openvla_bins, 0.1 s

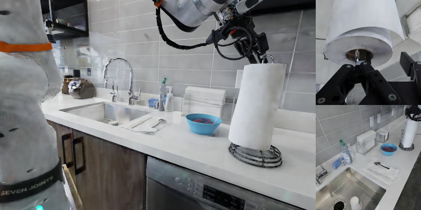R 356 -151 547, 56 80 20, -4 -22 98, 51. Camera 460, 3 -98 -21

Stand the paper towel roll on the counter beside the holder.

128 130 128 128 128 127 134
